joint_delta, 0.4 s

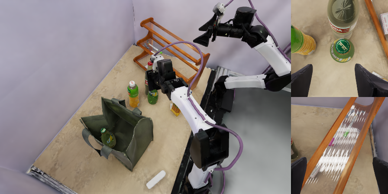R joints -13 40 68 -37 -11 -8, 244 -328 398, 99 -2 -17, 0 -99 11, 90. L joints -45 103 94 -27 -2 -1, 362 -54 237, 58 -54 -61, -69 -73 -1, 58. Camera 177 438 874, 25 -50 -83, -90 -44 0

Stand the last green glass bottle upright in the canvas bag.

L496512467555507502501
